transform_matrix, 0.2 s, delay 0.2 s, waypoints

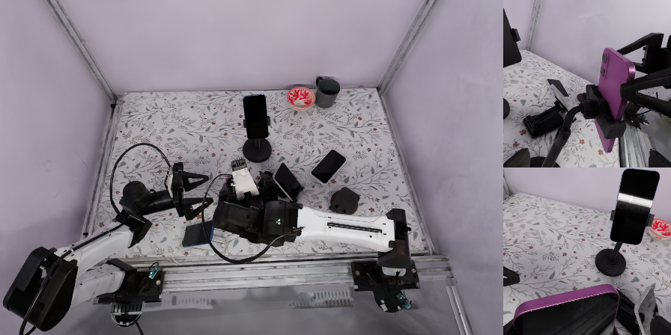R 216 34 268, 87 15 -46, 23 -97 11, 94. L 219 141 215, 22 -97 0, -90 -21 38, 93. Camera -107 32 971, 46 -3 -89, -4 -100 1
right matrix: 0.430 0.230 0.873 0.216 0.206 -0.966 0.153 0.034 0.879 0.114 -0.463 0.268; gripper: 0.094
left matrix: 0.373 -0.901 0.223 0.219 0.087 -0.205 -0.975 0.141 0.924 0.383 0.002 0.215; gripper: 0.093

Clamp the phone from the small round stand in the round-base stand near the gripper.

right matrix: 0.629 0.143 0.764 0.219 0.093 -0.990 0.109 -0.040 0.772 0.002 -0.635 0.273
left matrix: 0.412 -0.890 0.197 0.209 0.052 -0.193 -0.980 0.147 0.910 0.414 -0.033 0.201; gripper: 0.094
